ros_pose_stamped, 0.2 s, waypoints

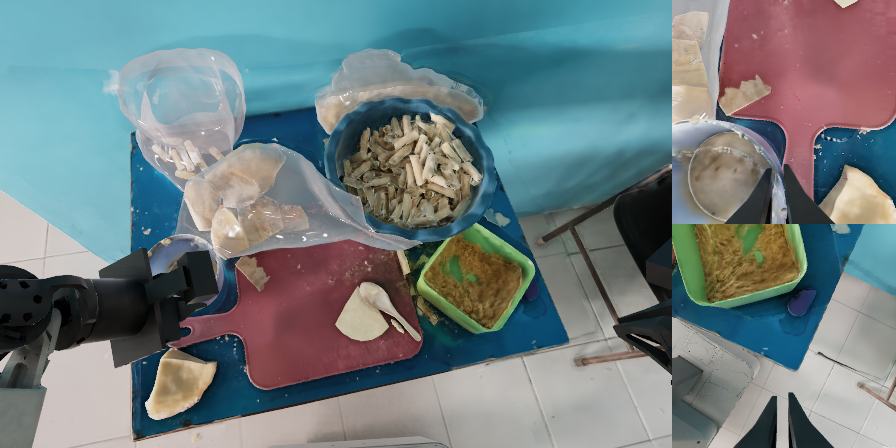R 344 -268 143, 33 22 -92, 55 -83 0, 7. L 401 216 99, 23 -44 -87, -96 -27 -11, 7. Camera 287 66 581, 40 -4 -91, -4 -100 3
right_pose: {position: {x: 0.3445, y: -0.2681, z: 0.1430}, orientation: {x: -0.938, y: -0.284, z: -0.192, w: 0.057}}
right_gripper: {position: 0.0070}
left_pose: {position: {x: 0.4013, y: 0.2160, z: 0.0993}, orientation: {x: 0.763, y: -0.593, z: 0.233, w: 0.109}}
left_gripper: {position: 0.0072}

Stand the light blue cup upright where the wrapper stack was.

right_pose: {position: {x: 0.3445, y: -0.2684, z: 0.1429}, orientation: {x: -0.938, y: -0.285, z: -0.190, w: 0.059}}
right_gripper: {position: 0.0071}
left_pose: {position: {x: 0.3425, y: 0.1415, z: 0.1084}, orientation: {x: 0.762, y: -0.592, z: 0.231, w: 0.122}}
left_gripper: {position: 0.0018}
